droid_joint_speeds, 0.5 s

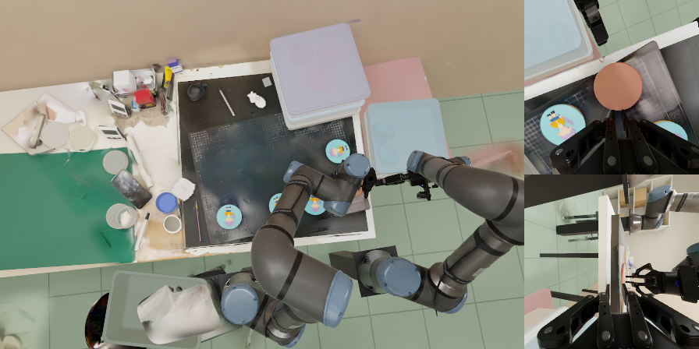R joints -119 -126 -122 -83 147 115, 321 -321 6, -1 97 -26, 0 26 97, 28. L joints -126 -113 -115 -43 90 77, 352 -169 20, 0 0 -100, -92 40 0, 16. Camera 177 140 1418, 17 -2 -98, -16 -99 -1

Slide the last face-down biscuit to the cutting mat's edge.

[0.00, 0.00, 0.00, 0.00, 0.00, 0.00, 0.69, -0.04, -0.02, 0.03, -0.01, 0.00, -0.07, 0.81]
